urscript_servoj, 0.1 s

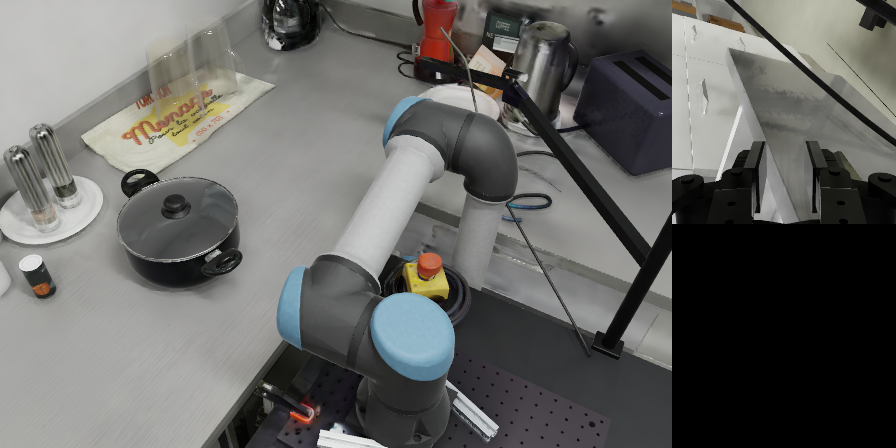R joints -266 -9 105 -26 -204 -38, 319 -71 -215, 20 -91 -38, -35 29 -89, 22. Camera -472 -156 981, 61 36 -71, 51 -86 0
servoj([-4.6464, -0.1498, 1.8377, -0.4617, -3.5543, -0.6567])
rq_move(190)

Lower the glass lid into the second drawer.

servoj([-4.6610, -0.1908, 1.8592, -0.5608, -3.4730, -0.4768])
